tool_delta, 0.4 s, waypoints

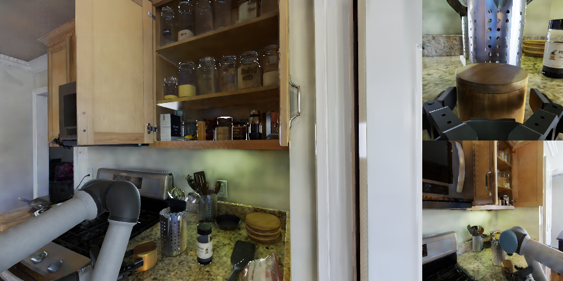R -305 473 692, 70 4 71, 71 0 -70, 85. Camera 518, 0 0 100, 100 1 0

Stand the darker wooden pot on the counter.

R549511498500487500501
